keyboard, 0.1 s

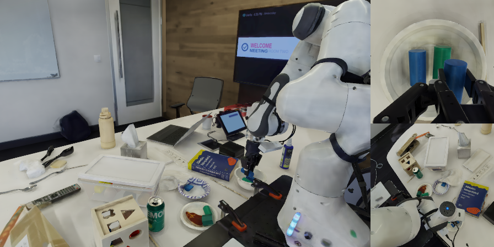R 328 572 899, -6 99 -11, -81 -11 -57, 29. Camera 653, 1 34 94, 100 -3 0

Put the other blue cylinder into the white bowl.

> f5 x29
